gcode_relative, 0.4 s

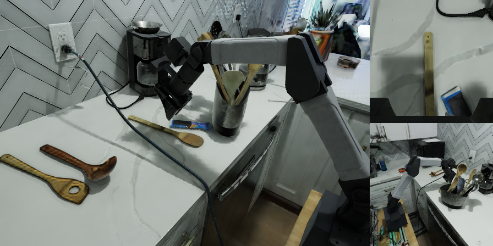R 548 7 73, 54 5 -84, 13 -99 2, 39. Camera 129 547 474, 48 -70 -53, -80 -60 7

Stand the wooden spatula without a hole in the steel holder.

G91 G1 X4.8 Y0.1 Z-10.2 A0.0 B0.7 C0.5 S39.3
